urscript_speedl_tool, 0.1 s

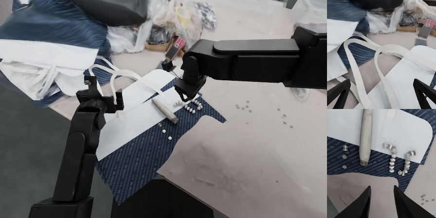R 95 413 298, 1 100 1, 58 -1 81, 37. L -200 441 334, 2 37 93, 100 -1 -2, 99. Base. Camera 553, 2 86 51, 100 -3 0

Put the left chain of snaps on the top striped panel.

halt
